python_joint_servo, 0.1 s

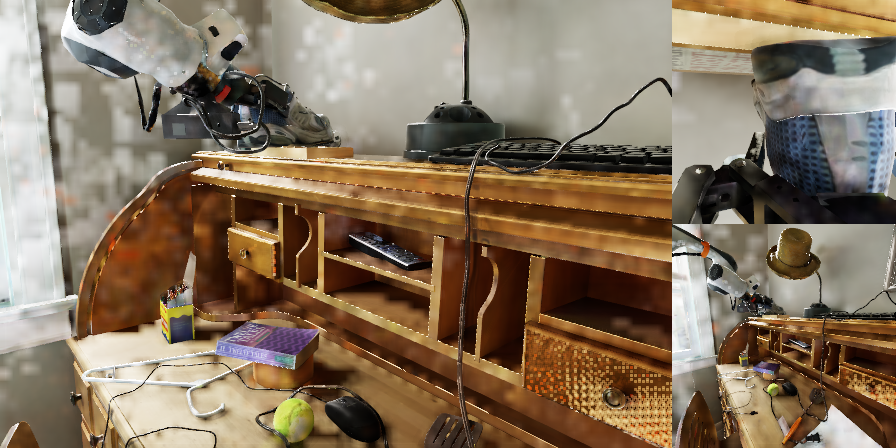R joints 4 18 -5 -91 101 168 -102, 830 -46 499, 94 16 -31, -17 99 0, 82. Camera 236 -655 453, 78 59 -18, 61 -80 1
arm.servo_j([0.063, 0.319, -0.094, -1.592, 1.756, 2.927, -1.784])
arm.gripper.move(0.082)

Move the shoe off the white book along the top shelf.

arm.servo_j([0.064, 0.315, -0.094, -1.599, 1.732, 2.930, -1.765])
arm.gripper.move(0.041)
